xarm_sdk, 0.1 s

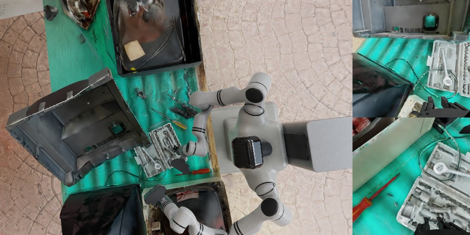R 334 2 56, 25 8 -97, 75 -65 13, 21. L 467 158 220, 36 -22 -91, -84 -50 -21, 21. Camera 319 -102 1511, 0 -6 -100, -99 13 -1
right.set_servo_cartesian([333.6, 2.4, 56.3, 172.1, -13.0, 50.7])
right.set_gripper_position(290)
left.set_servo_cartesian([467.2, 157.8, 219.9, -167.1, -21.2, -63.8])
left.set_gripper_position(284)

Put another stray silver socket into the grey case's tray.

right.set_servo_cartesian([333.7, 10.9, 45.2, 171.9, -13.7, 50.5])
right.set_gripper_position(0)
left.set_servo_cartesian([467.3, 157.7, 220.1, -167.1, -21.2, -63.8])
left.set_gripper_position(269)
